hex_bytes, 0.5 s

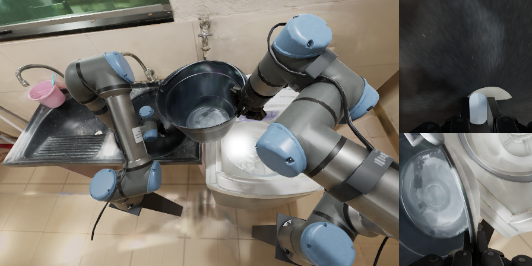R 70 476 332, -25 95 20, 64 32 -70, 6. L -394 1028 585, 0 100 7, -91 -3 40, 17. Camera 819, -11 87 48, 99 13 0

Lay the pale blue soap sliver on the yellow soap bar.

800800800800800800FEE7BE9655138018037F8FFB
